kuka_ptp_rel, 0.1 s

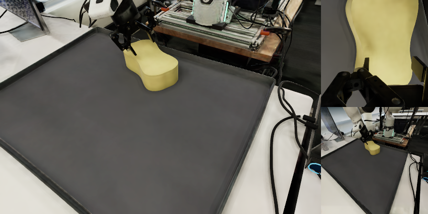R joints -15 11 7 -134 7 127 -77, 419 -40 111, -31 16 -94, -84 41 35, 69. Camera 879 367 465, -54 -42 -72, -56 82 -6

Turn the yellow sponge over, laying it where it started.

PTP_REL {A1 0.29, A2 -0.37, A3 -0.25, A4 -1.11, A5 -0.25, A6 2.17, A7 7.92}
GRIP(88.5)
